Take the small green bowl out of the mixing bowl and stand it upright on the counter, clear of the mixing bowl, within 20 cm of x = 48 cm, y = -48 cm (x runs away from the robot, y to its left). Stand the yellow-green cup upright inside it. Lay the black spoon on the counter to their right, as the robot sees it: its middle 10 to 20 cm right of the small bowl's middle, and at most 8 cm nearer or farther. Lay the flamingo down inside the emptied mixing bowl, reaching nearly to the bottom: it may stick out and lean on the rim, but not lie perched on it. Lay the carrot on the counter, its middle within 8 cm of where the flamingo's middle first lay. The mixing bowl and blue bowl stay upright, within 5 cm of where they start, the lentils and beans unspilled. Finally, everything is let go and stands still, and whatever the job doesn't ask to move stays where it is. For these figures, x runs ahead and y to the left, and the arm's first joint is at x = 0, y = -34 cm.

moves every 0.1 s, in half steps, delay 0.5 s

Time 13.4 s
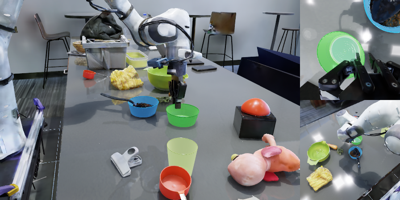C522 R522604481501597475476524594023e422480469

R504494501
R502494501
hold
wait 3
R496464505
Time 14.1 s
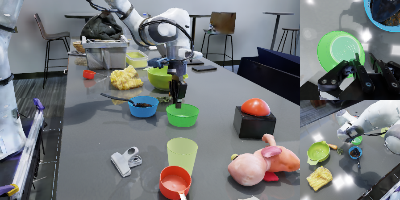C522 R523604481501597475476524594025e422480469

R496428511502502501500
R492388486
R487360461504504500500
R481378409506504500500
R478406367508502501500
R471452335507502503500
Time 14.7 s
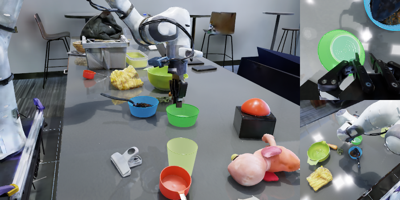C522 R523602481502597475476524594025e421479469

R464486324507500503500
R464504326507500503500
R469510334508500501500
R473510340509498499500
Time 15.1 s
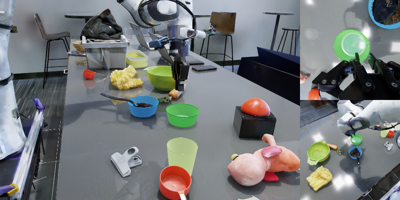C522 R524584476503597477480523595025e415473464

R477508341508498497500
R480510340508498497500
R482512339508498495500
R485526359508498497500
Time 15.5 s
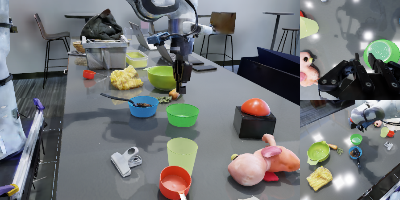C522 R521578448500598480483520597025e410469456

R491542377506498496500
R499542425
R505536464
R507526492
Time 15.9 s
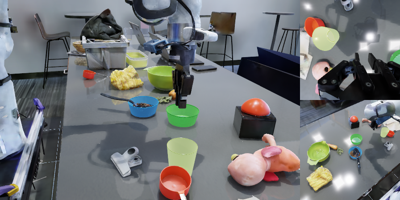C522 R518579419500599484486516598025e409469450

R510516502
R506510500
R503506499
hold
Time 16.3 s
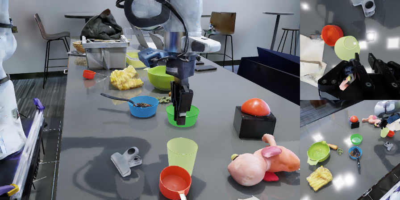C522 R515581404501599487488513598025e410469446

R497500497
R497498497
hold
hold
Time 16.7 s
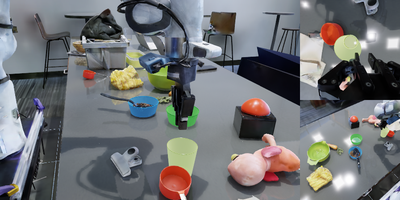C522 R517584404502599487485513598025e411470446

hold
hold
R494522498
R491544495
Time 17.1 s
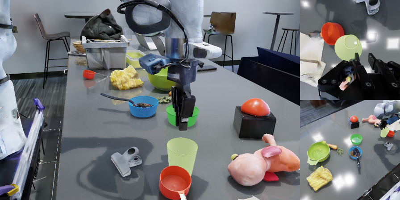C522 R517584404502599487485514598025e412470446

R492556493
R494560489
R498550489
R502542490
R504530491
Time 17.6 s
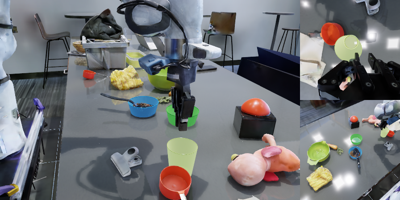C522 R516585404502599487485513598025e412470446

R504524491
R504516491
R503510493
R503504493
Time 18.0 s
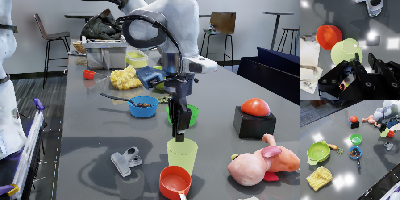C522 R515593403502599487485513598025e414472446

R502502494
R502502494
R502502494
R504502495
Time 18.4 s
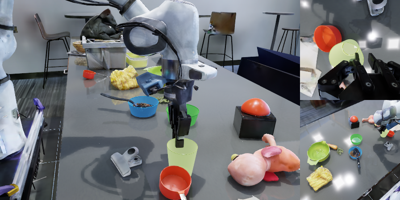C522 R515596403502599486485514598025e416473446

R503502497
R504502501
R506502502
R506500502
R504500500
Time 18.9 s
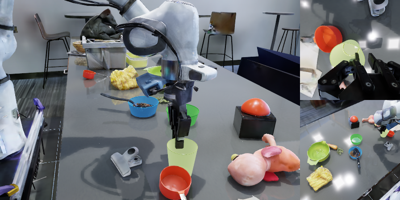C522 R515596402502599486485514598025e417473446

R504498500
R503498497
hold
hold
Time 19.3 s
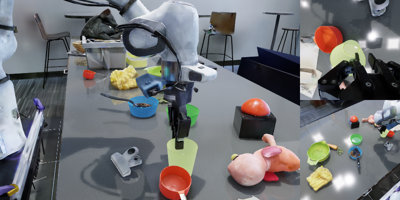C522 R515597402502599487485513598025e417473446

hold
hold
hold
R499500502500500500475
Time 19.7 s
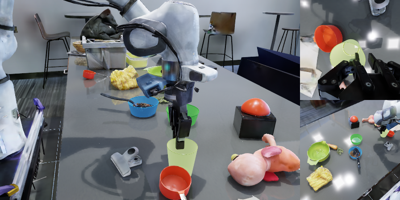C522 R515597402502599487485514598025e417473446

R499498502500500500475
R499498502500500500478
R499498502500500500487
R499498502500500500495
R499498502500500500495
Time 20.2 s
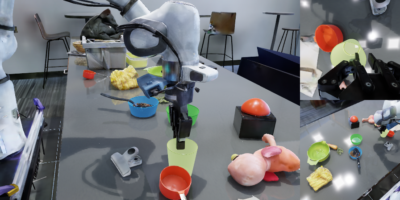C522 R516597402502599487485514598023e417473446

R497480501500500500495
R497460501
R499430513
R497404525
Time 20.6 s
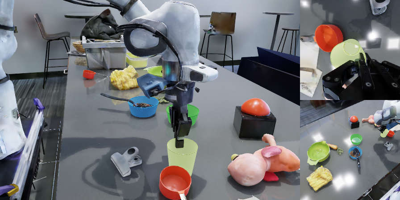C522 R516597402502599487485514598004e417473446

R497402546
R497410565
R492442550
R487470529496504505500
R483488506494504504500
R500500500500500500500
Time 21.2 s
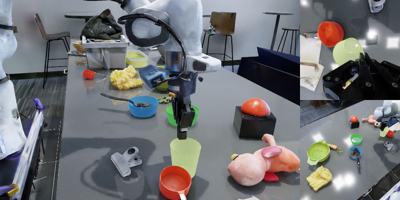C522 R518589404503599488485513598002e414472446

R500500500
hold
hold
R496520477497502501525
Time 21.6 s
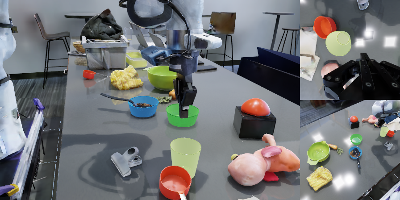C522 R519580412504599490483511598000e410469447

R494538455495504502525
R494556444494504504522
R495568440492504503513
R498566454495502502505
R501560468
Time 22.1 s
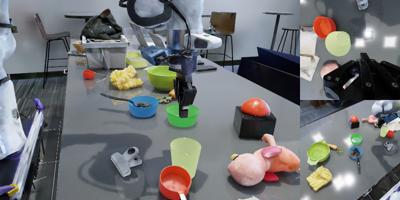C522 R519580412504599490483511598001e410469447

R502548479
R503538486
R502530490
R501524492
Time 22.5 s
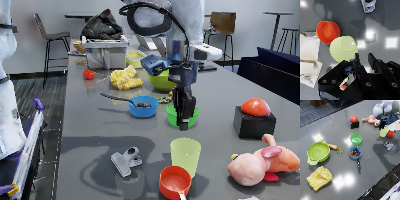C522 R517588405501599488486512598024e414471446

R501516492
R500510494
R500506494
R500504496
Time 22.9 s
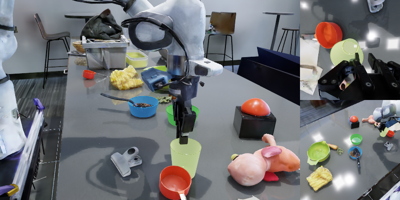C522 R518594403500599487486513598024e417474446

R500504496
R500504496
R497504497
R496502499
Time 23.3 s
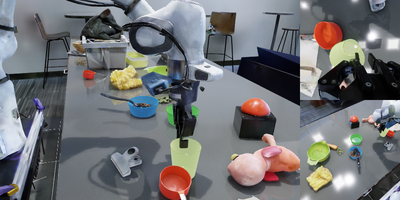C522 R518596403500599487486513598024e419474446

R496502500
hold
hold
hold
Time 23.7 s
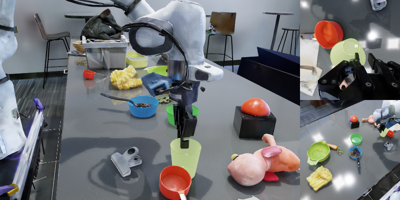C522 R518596402501599487486513598024e419475446

hold
hold
R499496502500498500475
R499496502500498500475
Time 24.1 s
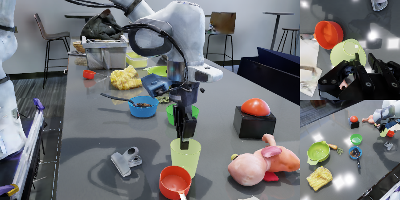C522 R518597402501599487486513598024e419475446

R499496502500500500478
R499496502500500500487
R499496502
R499496504
R499496502
